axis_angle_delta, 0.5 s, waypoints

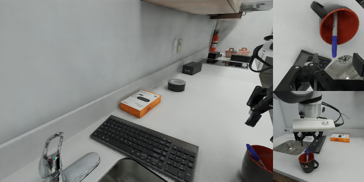R 350 -39 152, 19 29 -94, -58 81 13, 61. Camera 456 341 375, 52 -74 -43, -82 -57 0

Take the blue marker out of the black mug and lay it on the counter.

position: 1.4 2.2 -4.9; rotation: 0.01 0.48 -0.87 5.4; gripper: 3.5
